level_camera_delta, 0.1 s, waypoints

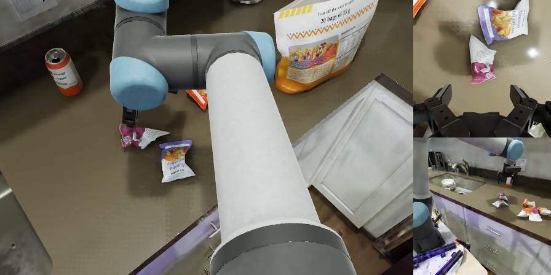R -152 606 446, -20 98 2, -12 -1 -99, 85. Camera 746, 0 85 52, 100 1 0

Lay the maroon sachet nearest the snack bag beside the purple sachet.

R500474500500500500501
